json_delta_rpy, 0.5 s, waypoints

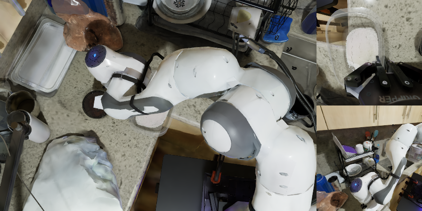R 381 405 35, -4 -27 -96, 16 95 -27, 13. Camera 50 290 1211, 26 3 -97, 11 -99 0

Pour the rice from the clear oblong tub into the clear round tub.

{"arm": {"position": {"x": 2.1, "y": -19.9, "z": 70.0}, "rotation": {"roll": -0.2, "pitch": 0.1, "yaw": 0.1}, "grip": 0.00}}
